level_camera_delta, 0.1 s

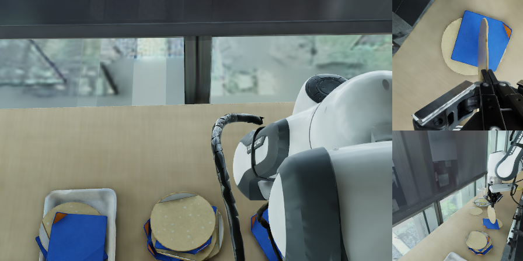R 191 1060 521, 0 100 -1, -70 1 71, 3. Camera 1211, 0 85 53, 100 0 0

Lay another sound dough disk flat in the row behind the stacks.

R493486509500500500499
